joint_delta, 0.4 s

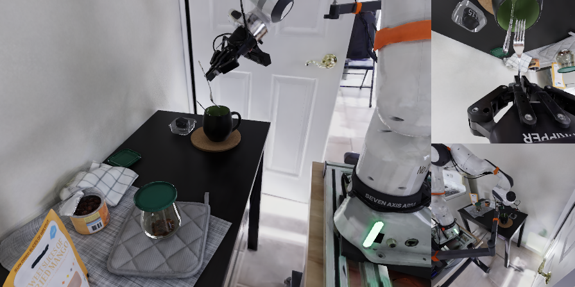R joints -16 14 -38 -122 64 105 -133, 467 -295 245, 56 56 -62, -70 71 1, 7. Camera 168 501 541, 29 -79 -54, -95 -32 -4

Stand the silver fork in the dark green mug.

R471612535508575519408493
